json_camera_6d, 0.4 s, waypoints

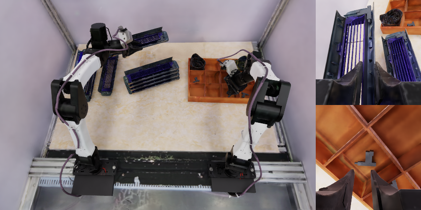R 376 -72 1042, -31 20 93, 72 -60 36, 26. L -86 -276 955, 94 -22 26, 26 96 -13, 18. Camera 956, -6 -48 -88
{"right": {"position": [0.376, -0.072, 1.042], "rotation": [-0.628, -0.777, -0.042, 0.715, -0.598, 0.361], "gripper": 0.026}, "left": {"position": [-0.086, -0.276, 0.955], "rotation": [0.217, -0.185, -0.958, 0.259, 0.957, -0.127], "gripper": 0.018}}

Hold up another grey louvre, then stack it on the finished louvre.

{"right": {"position": [0.378, -0.095, 1.030], "rotation": [-0.638, -0.764, -0.096, 0.710, -0.632, 0.311], "gripper": 0.026}, "left": {"position": [-0.091, -0.274, 0.997], "rotation": [0.268, -0.302, -0.915, 0.312, 0.926, -0.214], "gripper": 0.000}}
